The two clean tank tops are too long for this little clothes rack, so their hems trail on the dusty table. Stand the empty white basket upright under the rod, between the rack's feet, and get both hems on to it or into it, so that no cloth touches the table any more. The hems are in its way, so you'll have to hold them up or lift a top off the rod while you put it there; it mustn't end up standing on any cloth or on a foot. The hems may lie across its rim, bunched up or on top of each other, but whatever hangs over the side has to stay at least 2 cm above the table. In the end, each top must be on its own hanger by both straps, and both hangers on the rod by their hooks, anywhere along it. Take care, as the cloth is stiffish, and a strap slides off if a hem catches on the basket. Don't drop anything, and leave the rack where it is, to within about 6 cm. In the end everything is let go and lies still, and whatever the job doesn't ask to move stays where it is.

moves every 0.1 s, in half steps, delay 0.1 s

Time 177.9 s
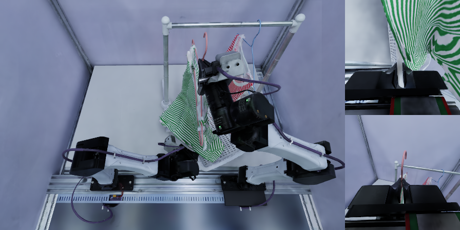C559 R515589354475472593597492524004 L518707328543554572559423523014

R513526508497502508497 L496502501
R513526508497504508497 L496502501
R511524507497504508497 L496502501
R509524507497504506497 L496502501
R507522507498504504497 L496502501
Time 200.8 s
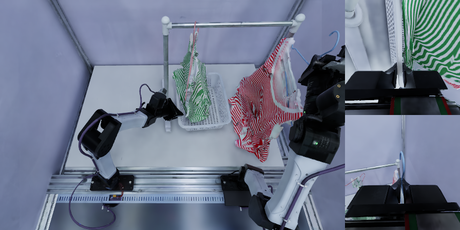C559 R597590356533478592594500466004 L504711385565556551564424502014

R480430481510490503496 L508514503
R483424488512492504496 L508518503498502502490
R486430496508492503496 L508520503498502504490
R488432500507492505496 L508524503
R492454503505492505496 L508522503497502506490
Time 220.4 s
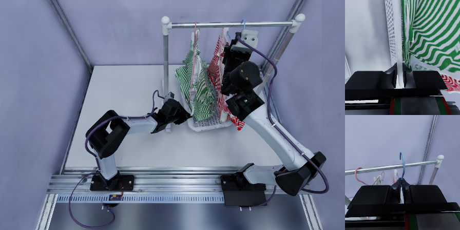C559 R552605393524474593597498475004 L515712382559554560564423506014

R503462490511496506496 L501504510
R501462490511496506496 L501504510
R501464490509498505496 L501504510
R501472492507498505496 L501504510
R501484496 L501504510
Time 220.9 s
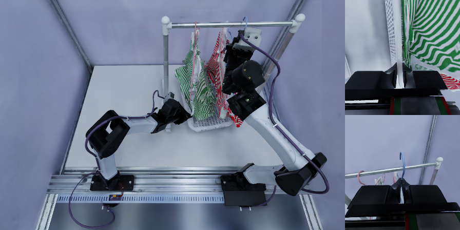C559 R553601392524471593597500475004 L515712382559554560564423506014

L501504510
L501504510
L501504510
L501504510
L501504510
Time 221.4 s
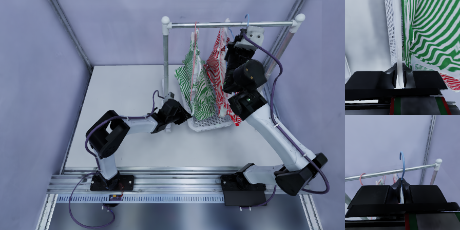C559 R553600392523470592597502476004 L515712382559554560564423506014

L501504510
L501504510
R500504500 L501504510
R500504500 L501504510
R495514524494500499496 L501504510
R492524545490500499496 L501504510
R490534565488498498496 L501504510
R489542573484498498496 L499504510
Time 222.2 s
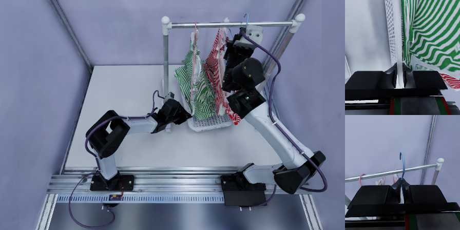C559 R552601397524471593597502475004 L515712382559554560564423506014

R487546571484496498496 L499504510
R487544567486496500496 L499504510
R490544559488496500496 L499504510
R493542552488498500496 L499504510
R497534536490498499496 L501504510
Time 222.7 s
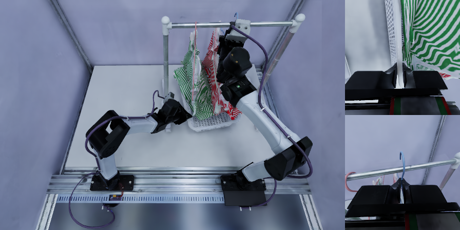C559 R550610409522478595597500477004 L515712382559554560564423506014

R501528524492500499496 L501504510
R502528514 L499504510
R502532512 L499504510
R502532512494502499496 L499504510
R503538510494502497496 L499504510
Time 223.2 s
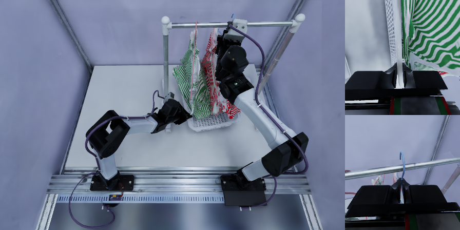C559 R549613412521479596598501478004 L515712382559554560564423506014

R503542510494502497496 L499504510
R503546508494502497496 L499504510
R503546506492502497496 L499504510
R503548504492502497496 L499504510
R505542505490504497496 L499504510
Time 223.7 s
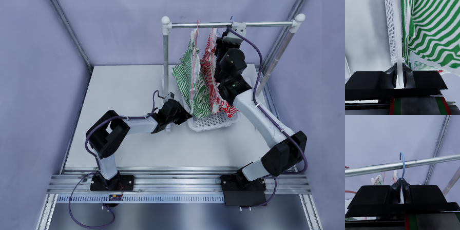C559 R549615413521478595598502479004 L515712382559554560564423506014

R506534503491504495496 L499504510
R508528501491504495496 L499504510
R508528501491504495496 L499504510
R508528501491504495496 L499504510
R508528501491504495496 L499504510
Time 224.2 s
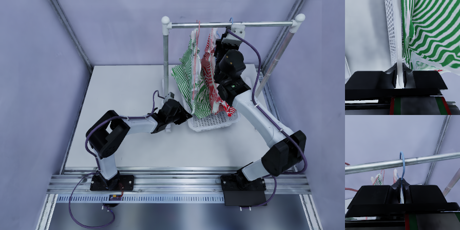C559 R549617414521479595598502479004 L515712382559554560564423506014

R508526501493504495496 L499504510
R506520499492504497496 L499504510
R506512499494504497496 L499504510
R506504497 L499504510
R504500497 L499504510
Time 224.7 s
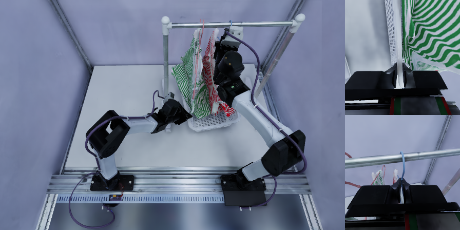C559 R549620414521481596598500479004 L515712382559554560564423506014

R504500497 L499504510
R504500499 L499504510
R502500498 L499504510
L499504510
L499504510
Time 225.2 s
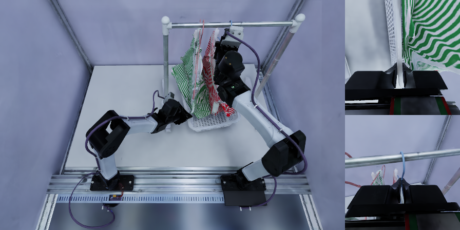C559 R549620414521481596598500479004 L515712382559554560564423506014

L499504510
R512492500 L499504510
R522484499 L499504510
R538482499 L499504510
R549480498 L499504510
R551482498 L499504510
R540482499506496503496 L499504510
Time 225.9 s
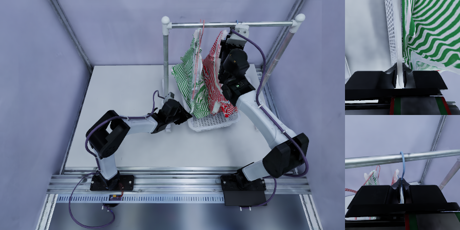C559 R556620414525484595597497474004 L515712382559554560564423506014

R524482499507492505496 L499504510
R514486500509490505496 L499504510
R508488501509488505496 L499504510
R506490501509490505496 L499504510
R502490500509490505496 L499504510
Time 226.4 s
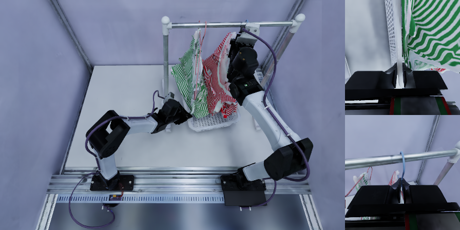C559 R564620413528485595596496472004 L515712382559554560564423506014

R498492500509490505496 L499504510
R496498499509490505496 L499504510
R496500501509490505496 L499504510
R494500503509490505496 L499504510
R491500505507492505496 L499504510
